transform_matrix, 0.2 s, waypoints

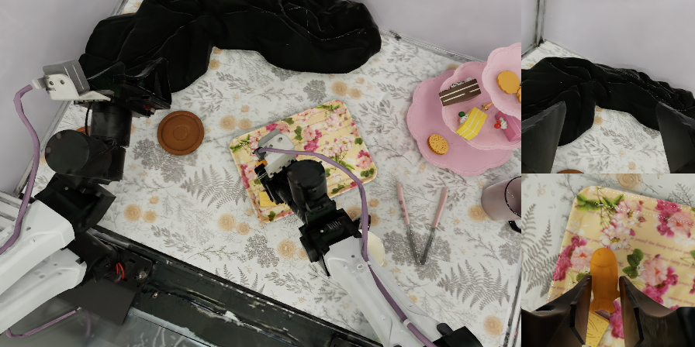R 306 43 60, 44 70 -56, 85 -53 -1, 27. L 351 299 258, 96 26 10, 20 -90 39, 86. Camera 153 2 765, 19 8 -98, 36 -93 0
right matrix: 0.307 0.845 0.437 0.306 0.473 -0.534 0.701 0.043 0.826 -0.008 -0.563 0.060; gripper: 0.027
left matrix: -0.191 0.201 0.961 0.351 0.349 -0.901 0.258 0.299 0.917 0.385 0.102 0.258; gripper: 0.086

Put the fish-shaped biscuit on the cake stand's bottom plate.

right matrix: 0.293 0.851 0.436 0.306 0.463 -0.525 0.714 0.043 0.836 -0.007 -0.548 0.069; gripper: 0.000
left matrix: -0.192 0.200 0.961 0.351 0.350 -0.901 0.257 0.299 0.917 0.385 0.103 0.258
